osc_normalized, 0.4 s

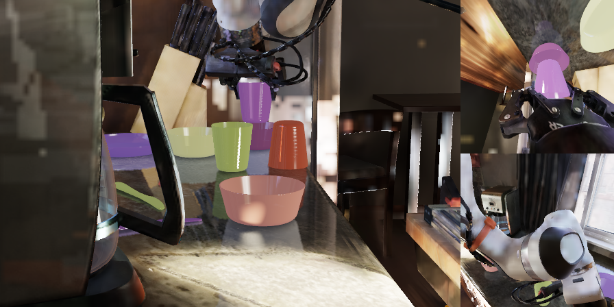R 391 -466 113, -19 -59 -79, 95 -30 0, 75. Camera 479 1007 271, -2 -98 -19, -100 2 0

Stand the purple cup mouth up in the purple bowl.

[-0.007, -0.015, -0.012, -0.020, 0.003, -0.007, 0.23]
